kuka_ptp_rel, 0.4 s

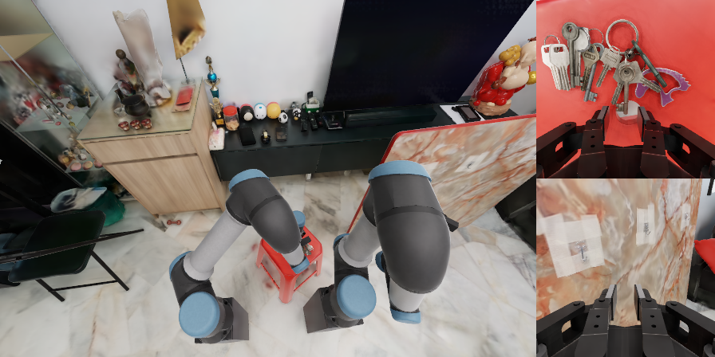R joints -285 -91 160 -225 -32 -20, 255 -624 460, 69 -69 -21, -71 -71 0, 20. L joints -244 -44 122 -168 -90 96, 336 -128 29, 0 0 -100, -35 94 0, 32. Camera -91 23 1173, 62 -4 -79, -9 -100 -3

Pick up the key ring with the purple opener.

R: GRIP(19.6)
L: PTP_REL {A1 0.07, A2 0.53, A3 -0.21, A4 -0.33, A5 0.00, A6 0.07}
L: GRIP(31.7)
